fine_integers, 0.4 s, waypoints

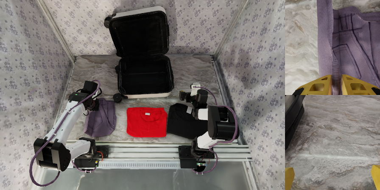R 376 -306 71, 88 9 -46, 9 -100 -2, 93. L 236 304 140, 33 20 -92, -2 -98 -22, 9. Camera -168 -11 963, 50 2 -86, 1 -100 -2
37616,-30559,7069,-26247,-1066,-15942,9300,23590,30433,13954,-28832,834,-4861,884

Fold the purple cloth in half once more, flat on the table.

37623,-30558,7082,-26243,-1068,-15948,9300,24066,25954,13029,-27203,94,-4939,0
